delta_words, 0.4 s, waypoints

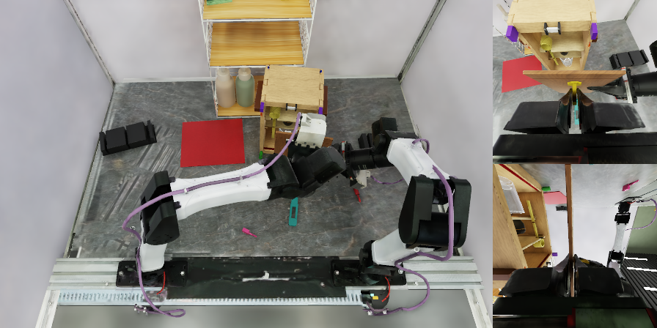R 177 779 465, -86 48 15, -17 -1 -98, 6. L 126 724 451, 15 41 90, 99 0 -16, 8. Camera 955, -2 87 50, 100 3 0

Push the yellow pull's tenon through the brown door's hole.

R left 1 near 2 tipaway 0 close 6 L down 1 away 2 tipnear 1 cw 1 close 8
